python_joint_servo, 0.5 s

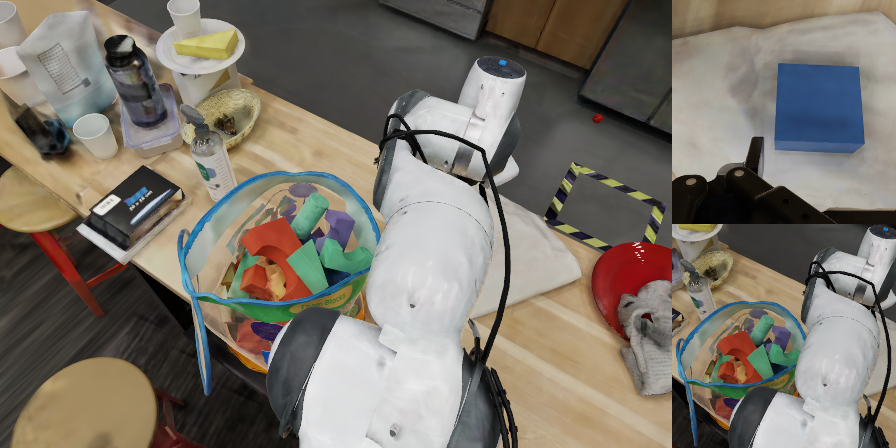R joints -2 37 3 -71 -1 107 84, 726 1 126, -5 1 -100, 99 12 -4, 88. Camera 147 -10 882, 50 22 -83, 41 -91 0
arm.servo_j([-0.037, 0.645, 0.048, -1.247, -0.010, 1.873, 1.460])
arm.gripper.move(0.088)

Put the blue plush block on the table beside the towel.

arm.servo_j([-0.022, 0.657, 0.031, -1.221, -0.023, 1.866, 1.479])
